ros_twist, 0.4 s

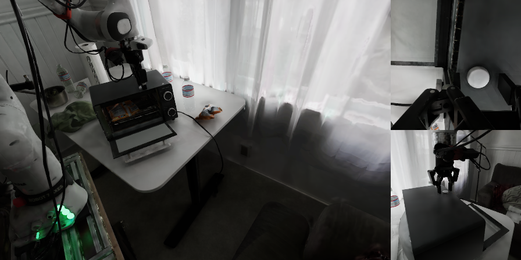R 441 282 219, 0 0 -100, 5 100 0, 52. Camera 168 -574 640, 41 65 -63, 81 -58 -7

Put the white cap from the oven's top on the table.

twist: {linear: {x: 0.000, y: -0.001, z: 0.000}, angular: {x: 0.00, y: 0.00, z: 0.00}}
gripper: {position: 0.000}
